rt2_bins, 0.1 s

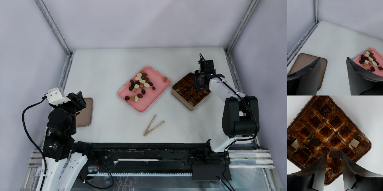R 385 -294 100, 59 -5 -81, -8 -100 1, 26. L 214 328 303, 97 23 -6, 23 -95 21, 53. Camera -171 -3 957, 50 3 -87, 0 -100 -3

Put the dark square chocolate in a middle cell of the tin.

0 128 128 124 128 128 128 255 128 128 128 128 128 128 103
